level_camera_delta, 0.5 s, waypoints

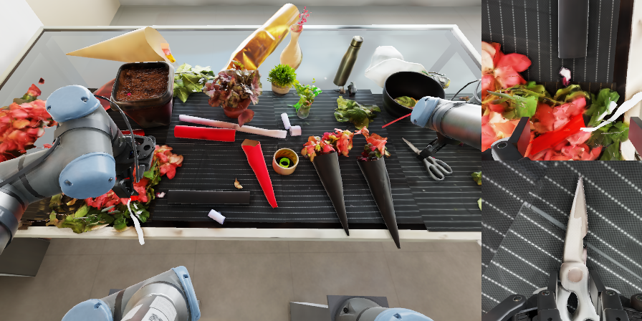R 659 719 440, 0 100 0, 83 0 55, 32. L -299 601 288, 0 100 0, -1 0 -100, 88. Camera 744, -1 86 50, 100 1 0

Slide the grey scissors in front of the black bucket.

R492505508500501500515 L500500500500500500499
